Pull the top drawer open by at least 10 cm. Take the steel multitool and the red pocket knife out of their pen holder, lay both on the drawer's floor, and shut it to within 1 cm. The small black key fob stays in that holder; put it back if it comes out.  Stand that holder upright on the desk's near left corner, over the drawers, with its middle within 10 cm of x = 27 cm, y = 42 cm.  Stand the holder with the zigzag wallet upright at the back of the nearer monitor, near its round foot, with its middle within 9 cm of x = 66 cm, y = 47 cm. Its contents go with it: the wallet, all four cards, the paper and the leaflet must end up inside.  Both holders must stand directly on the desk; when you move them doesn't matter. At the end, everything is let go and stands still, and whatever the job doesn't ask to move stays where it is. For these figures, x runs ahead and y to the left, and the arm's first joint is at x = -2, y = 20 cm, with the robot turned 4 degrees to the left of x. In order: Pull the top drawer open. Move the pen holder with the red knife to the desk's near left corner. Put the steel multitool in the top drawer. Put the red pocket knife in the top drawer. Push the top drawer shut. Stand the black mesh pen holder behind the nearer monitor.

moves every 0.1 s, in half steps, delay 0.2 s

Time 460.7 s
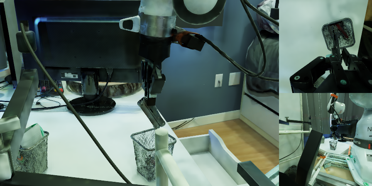C521 R509583432495600504518504402020e601445406

R610514625488584472490
R614522625486590469490
R616532620483594468490
R612558598477596465490
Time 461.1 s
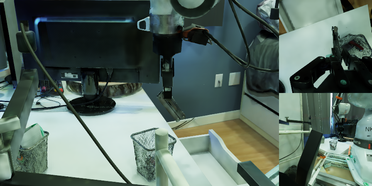C521 R525585451508600498479500402020e599446409

R609582581473596463490
R596612552469590463490
R588636531466584462490
R573654505462576464490
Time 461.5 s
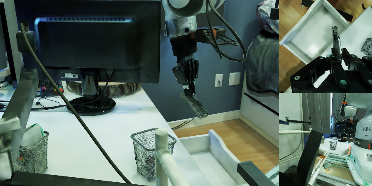C521 R543593466518596480436496423020e590449417

R565664487462570467490
R556670476461562470490
R550672470459558474490
R536664471463544480490
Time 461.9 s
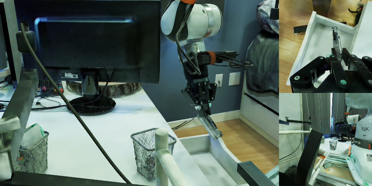C521 R555615466521588457411498454020e570461430

R524654474466534486490
R507646477470522492490e453648605
R493638476472514496490e467644592
R485622479474508499490
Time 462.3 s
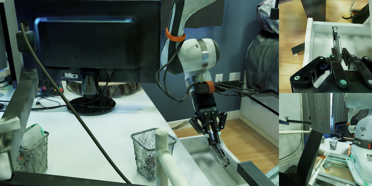C521 R562638463520578441404503471020e557481445

R483608480478506502490
R484584484483506503490
R485564486486506504490
R484546489489506504490
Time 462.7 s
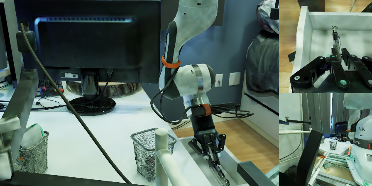C521 R563655461521573435404503472020e553497454

R484538489491506505490
R484522489491506505490
R486514488494506506490
R487510487494506506490
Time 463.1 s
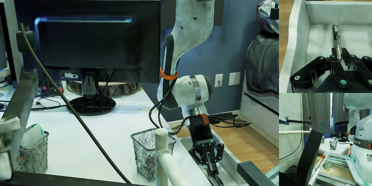C521 R562661462522571433404503472019e552505457

R489506486494506506490
R489506486494506506490
R489506486494506506490
R492504486496506505490
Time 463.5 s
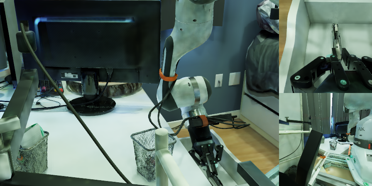C521 R562662462521571433404503473018e552506457

R494502490
R497500495
hold
hold
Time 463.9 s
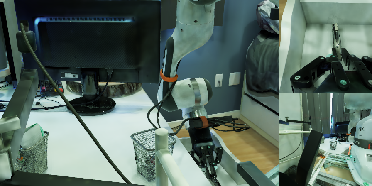C521 R561663460518570431403500475018e552507458

hold
hold
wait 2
R501498502500498500514
R501498502500498500511
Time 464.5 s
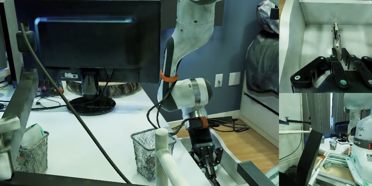C521 R560663460518570431403500475018e552507458

R501498502500498500510
hold
hold
hold
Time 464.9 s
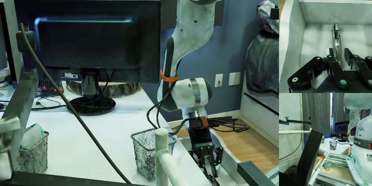C521 R560663460518570431403500475028e552506458

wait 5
R501472502504500500500
R500446504510500501500
R501398509518498503500
R500356512526498505500
R490326511534482514500
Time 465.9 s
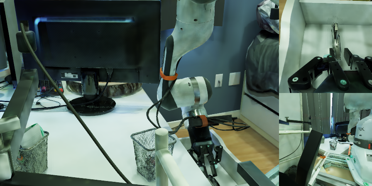C521 R560660461518571432403500475028e553501456

R481308507538466521500
R466306502539440530500
R454310497539420535500
R447318492538406540500
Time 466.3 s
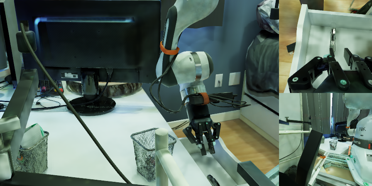C521 R556637467521582447408498460028e557480444

R441326491537398543500
R437346477530394550500
R435362465523390554500
R434388444512388558500
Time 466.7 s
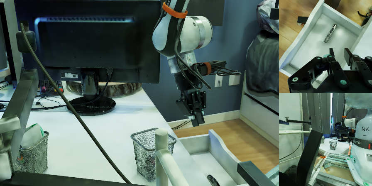C521 R545612469525594476441495419028e571458426

R431410432504384558500
R428436415497384558500
R425454405492382556500
R421474391484384556500
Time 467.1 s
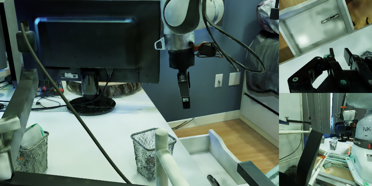C521 R534597461509599488498488401028e588449415

R418488386481384553500
R418496386480386552500
R416502387480386552500
R424508401483396545500
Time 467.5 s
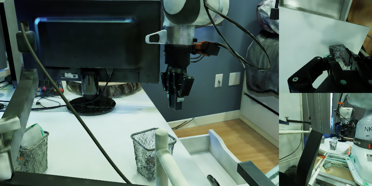C521 R523594444494597478556485418028e593447411

R432514413484406540500
R446534444489432528500
R459552471492456519500
R474548492496478509500
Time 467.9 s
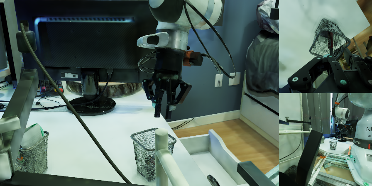C521 R514594429488592464590495456028e588448410

R485536502498490504500
R487522505
R487508505
R486504504
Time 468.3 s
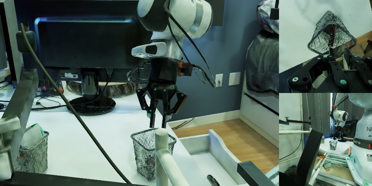C521 R512600428489592461594496465028e581449410

R488502503
R490504503
R495504503
R499504503
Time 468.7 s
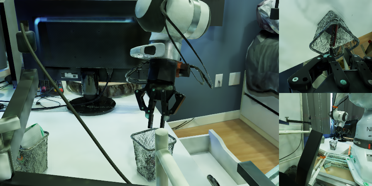C521 R511600428488591461594497465028e580450410

R500504504
R502502503
hold
hold
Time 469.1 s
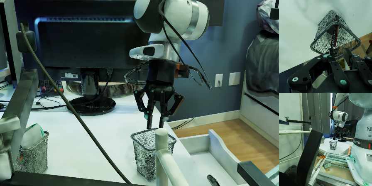C521 R510600428488591461594497465028e579450410

hold
hold
hold
R497514495
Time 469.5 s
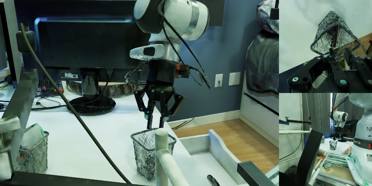C521 R511601428488591461594497465028e579450411

R494532490
R491546485
R492560486
R491560489
R490558492
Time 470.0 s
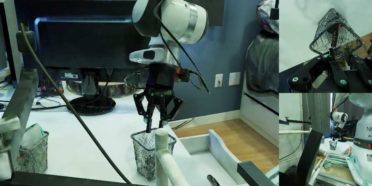C521 R510604425487590459593498465028e575452410

R492548495
R492540498
R493532500
R494528501
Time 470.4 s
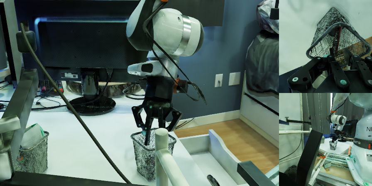C521 R509611423488591459594497465028e569455411

R494526501
R495526503
R496526505504500500493
R497526507504500500493
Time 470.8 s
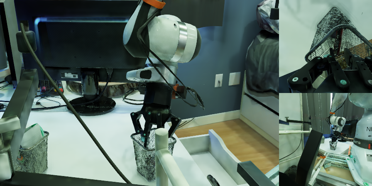C521 R508614421488590459594497465028e565457411

R499520505504500500495
R500516507
R500510507
R498508508
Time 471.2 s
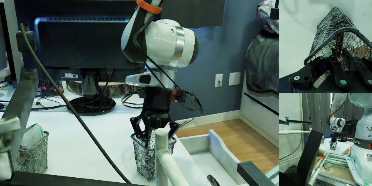C521 R508617421488591459594497465021e563458411

R498506508
R498506508
R501506506
R500506504
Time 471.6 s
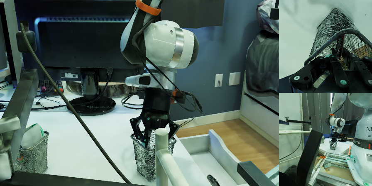C521 R508617421488591460594497465021e562459411

R501504502
hold
hold
hold
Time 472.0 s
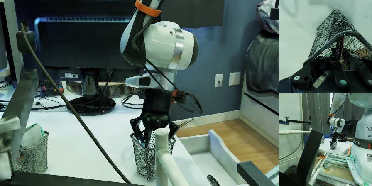C521 R508618422488591461594497465021e562459411

R500500500500500500478
R500500500500500500478
R500500500500500500481
R502500499500500500488
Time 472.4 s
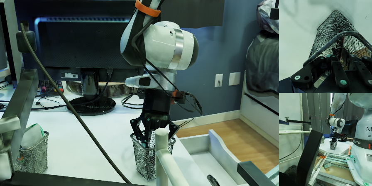C521 R508618422488591461594498465012e562459411

R502500499500500500488
R502500499500498500488
hold
hold
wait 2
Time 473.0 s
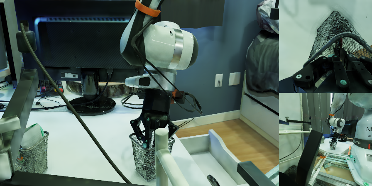C521 R508618422488591461594498465011e562459411

R503484501
R502466503
R503446505
R503426505
R505394501
R509370492497506499490
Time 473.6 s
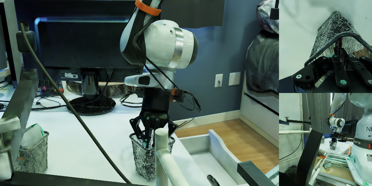C521 R507616423489592462595498467011e565457411

R514352485496506500490
R517342478496506500490
R521358476495506499490
R522380475495506499490
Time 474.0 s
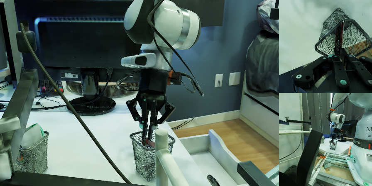C521 R505600425488592463595499467011e576452410

R524420478495504499490
R526454482495504496490
R527476486497504495490
R524486490497504495490
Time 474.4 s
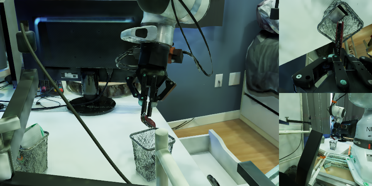C521 R505587423486592462594501467011e589447408

R521488492497504495490
R518486491497504495490
R514486492
R509486492
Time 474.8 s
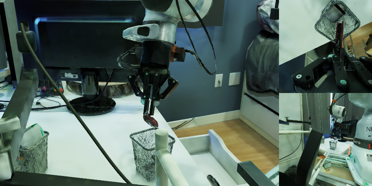C521 R507587423488592462594499466011e592447408

R503490493
R501496495
hold
R500504500
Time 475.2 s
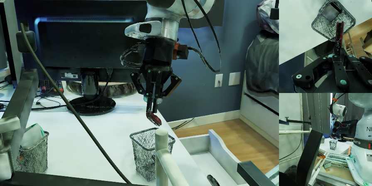C521 R508585422488591461594498465011e594446408

R499504503
R498504504
R498504504
R498504504
R498504504
R498504504
R497504502
R504506519502510496490
R512506535505522492490
R528510567508544486490
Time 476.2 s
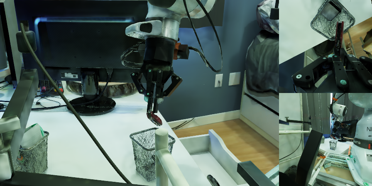C521 R508585422488591461593497464011e595446408

R541512592512562481490
R559514623515584475490
R572512641518598471490
R580510653521610469490
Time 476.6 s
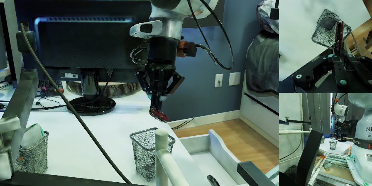C521 R513587433488594469580491441011e595446409

R582508656522616466490
R581510654520620467490
R580516653520620467490
R576538646518622468490
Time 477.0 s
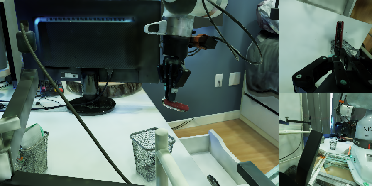C521 R526589457493599484534488407011e596446411

R571558639515624467490
R565592620510624471490
R563620605505622474490
R557648580502618480490
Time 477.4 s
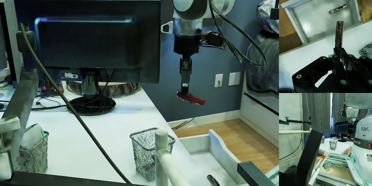C521 R538594476502600493471494405011e591448417

R553668561500614484490
R548680546497608488490
R543684537497604490490
R530678526493584492490
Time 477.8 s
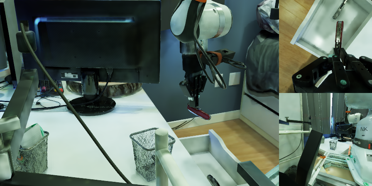C521 R549614485506599490423498437011e576457429

R520670518491566493490
R504660511490544494490
R494654506488528496490
R487640501487516498490
